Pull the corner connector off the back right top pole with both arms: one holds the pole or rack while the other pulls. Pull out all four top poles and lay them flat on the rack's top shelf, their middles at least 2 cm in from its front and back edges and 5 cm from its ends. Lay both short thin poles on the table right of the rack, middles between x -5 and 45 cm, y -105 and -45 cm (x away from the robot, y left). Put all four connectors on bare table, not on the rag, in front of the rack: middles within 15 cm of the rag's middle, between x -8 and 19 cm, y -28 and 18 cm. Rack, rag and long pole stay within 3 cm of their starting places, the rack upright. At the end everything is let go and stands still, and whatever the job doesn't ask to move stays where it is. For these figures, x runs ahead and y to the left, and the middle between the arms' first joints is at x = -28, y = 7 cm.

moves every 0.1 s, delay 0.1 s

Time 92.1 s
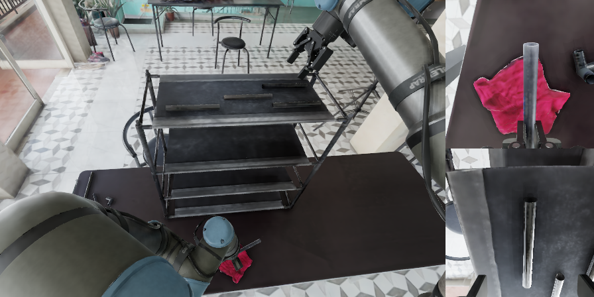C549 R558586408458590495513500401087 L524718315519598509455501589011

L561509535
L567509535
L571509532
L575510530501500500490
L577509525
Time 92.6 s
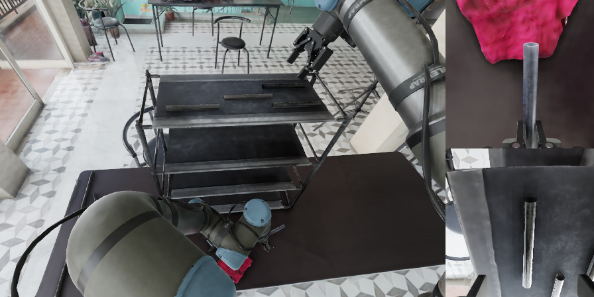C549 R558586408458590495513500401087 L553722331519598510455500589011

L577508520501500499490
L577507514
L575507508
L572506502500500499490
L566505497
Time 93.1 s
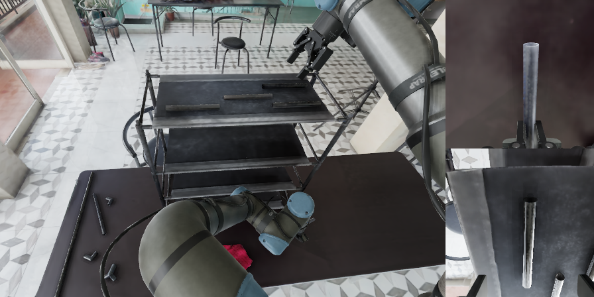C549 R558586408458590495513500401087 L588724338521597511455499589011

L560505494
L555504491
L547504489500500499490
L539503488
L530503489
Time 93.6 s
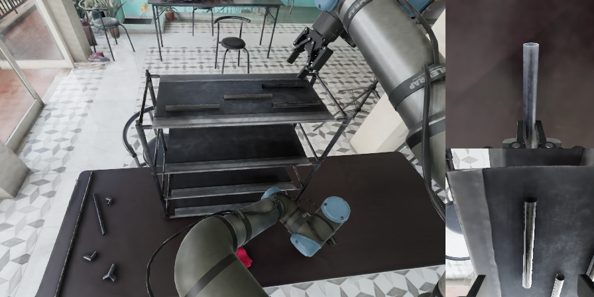C549 R558586408458590495513500401087 L614725335522597511455500589011

L523502491
L513502494
L505502498
L500503499
L500503500
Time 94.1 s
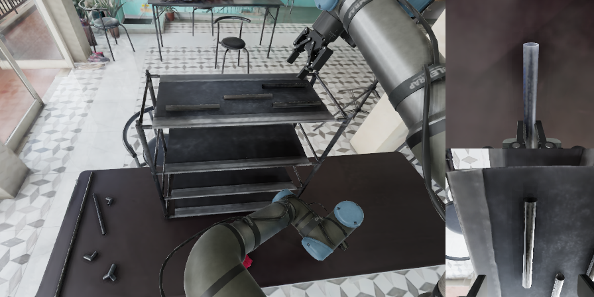C549 R558586408458590495513500401087 L621725332523597511455500589011

L499503500
L499503500
hold
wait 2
L500506500
L500512500
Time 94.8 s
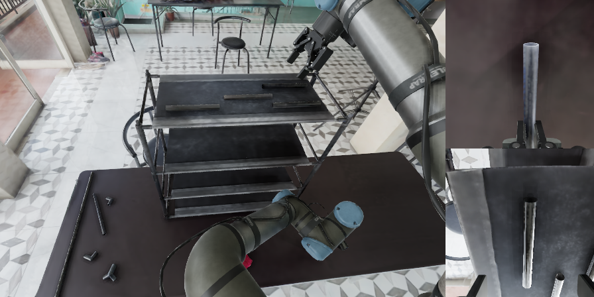C549 R558586408458590495513500401087 L621725332523597511455500589011

L500517500
L501516500
L501515500
L501514500
L500510500
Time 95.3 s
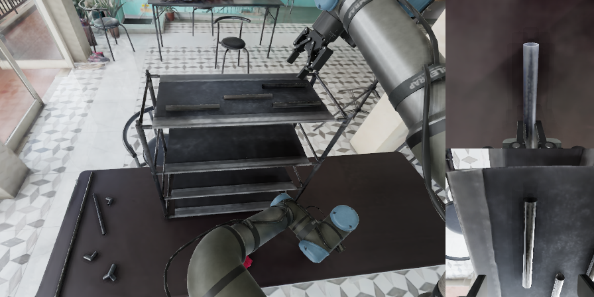C549 R558586408458590495513500401087 L621732332523597511455500589011

L500506500
L501503500
L500502500500500500518
L501500500500500500518
L500499500500500500518
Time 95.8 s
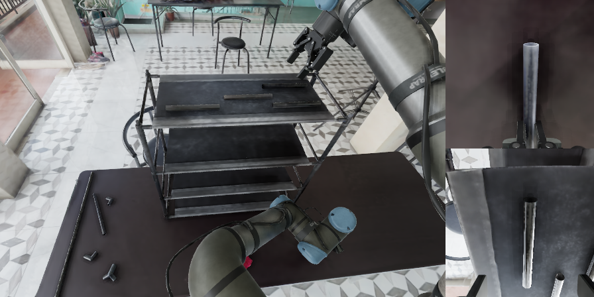C549 R558586408458590495513500401087 L621735332523597511455500589016

L501498500500500500508
L500493500
L500488500
L500484500
L501483501
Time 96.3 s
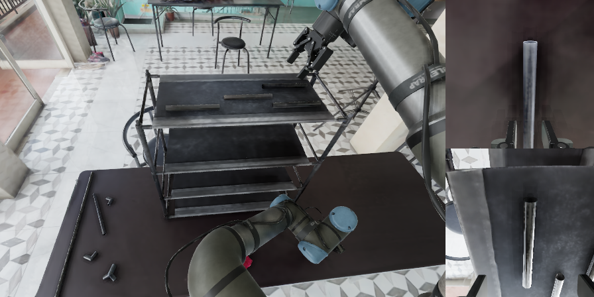C549 R558586408458590495513500401087 L621733332522597511455500589029

L501484500
L501483500
L500484500
L500483500
L500489500
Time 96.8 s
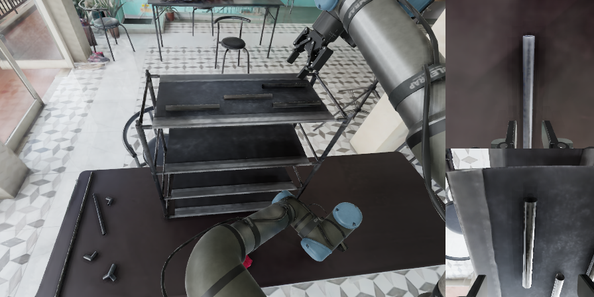C549 R558586408458590495513500401087 L621727332522597511455500589029

L501494501
L501498501
hold
hold
hold
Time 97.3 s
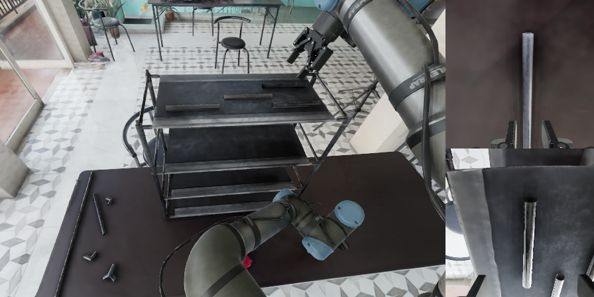C549 R558586408458590495513500401087 L621724332523597511455500589029

L496500501500499500500
L487499503499495500500
L473497507497489501500
L459493511495482502500
L445492512494478503500
L433491509494474503500
L423490506493471503500
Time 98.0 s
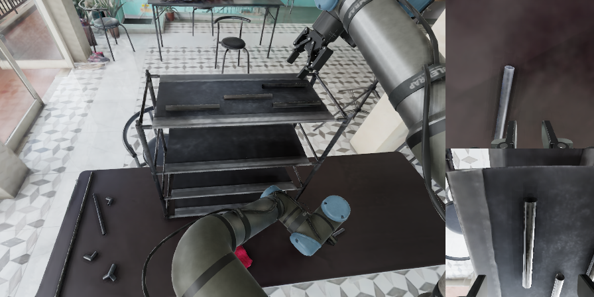C549 R558586408458590495513500401087 L605724335517598509436504577029

L417489500493468504500
L412489494493468504500
L410490486494468505500
L412491481494469504500
L418491478495471504500
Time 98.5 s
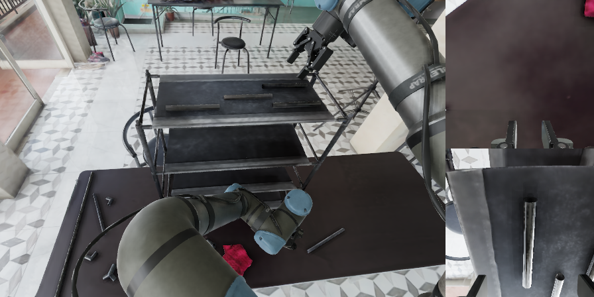C549 R558586408458590495513500401087 L566720333507600504407504537029

L427492476496474504500
L439493477497478503500
L454494481498483503500
L471496488499490501500
L487497495500496501500
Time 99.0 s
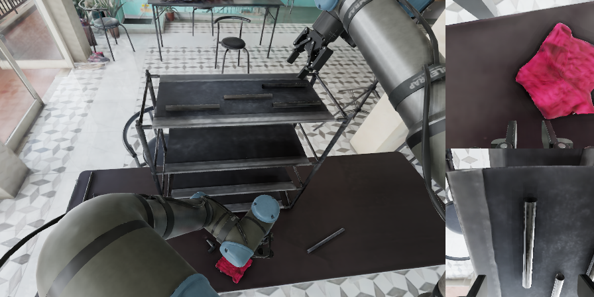C549 R558586408458590495513500401087 L538718323500600500400500502029

L496498499
hold
L501498501
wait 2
L495500503
L479502511
L454505523
L428507531
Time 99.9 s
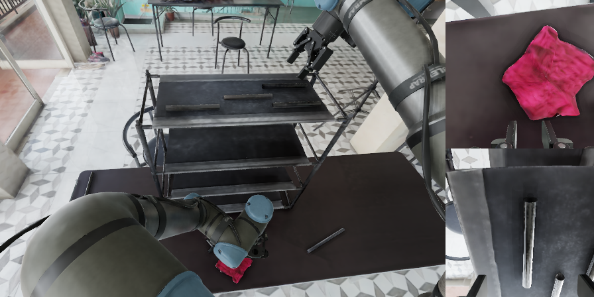C549 R558586408458590495513500401087 L531718324500600500400500500029

L406509534
L389509530
L377509522
L370508510
L369507495
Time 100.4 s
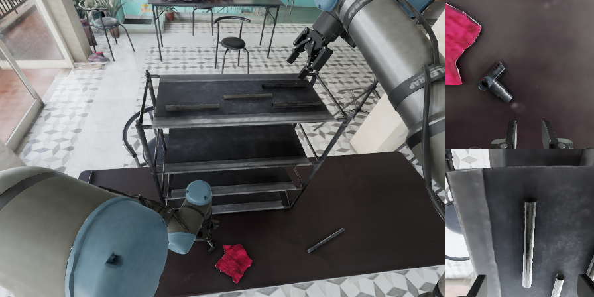C549 R558586408458590495513500401087 L486722337500600500400500500029

L374504481
L383502468
L396499458
L412498452
L429496450
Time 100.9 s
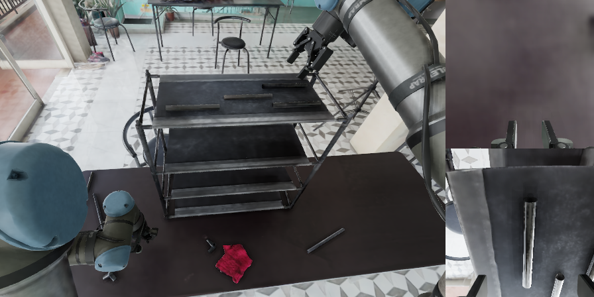C549 R558586408458590495513500401087 L433723325500600500400500500029

L445495453
L460495459
L473496469
L485497481
L493498491
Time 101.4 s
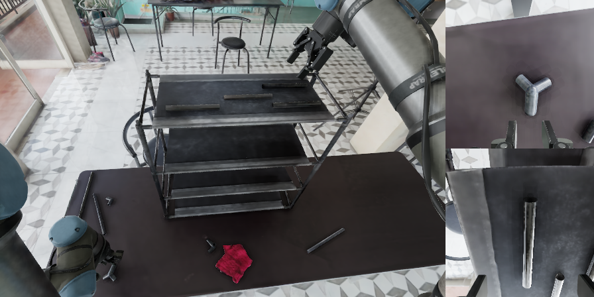C549 R558586408458590495513500401087 L412721307500600500400500500029

L498499498
hold
hold
hold
L501506501500500500514
L501511501500500500514
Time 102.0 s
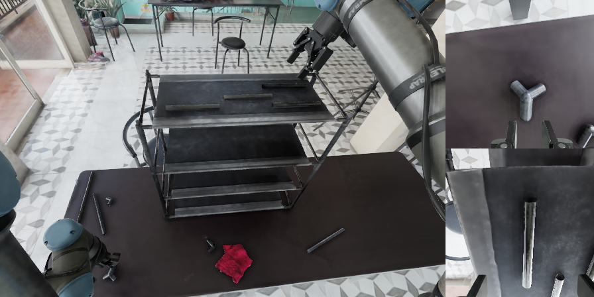C549 R558586408458590495513500401087 L410721306500600500400500500029

L501515501500500500513
L500515501
L500515501
L500516501
L501515501
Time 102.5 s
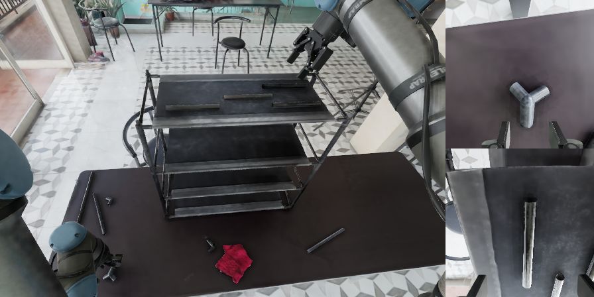C549 R558586408458590495513500401087 L411727306500600500400500500042

L501516501
L501515500
L500516499
L500512499
L500509500
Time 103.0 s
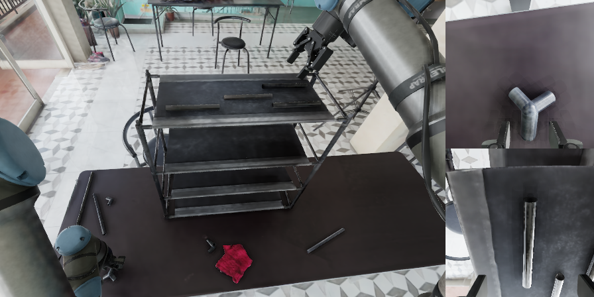C549 R558586408458590495513500401087 L411734306500600500400500500042

L500505500
L500504500
L500503499500500500460
L500502499500500500460
L500501499500500499460
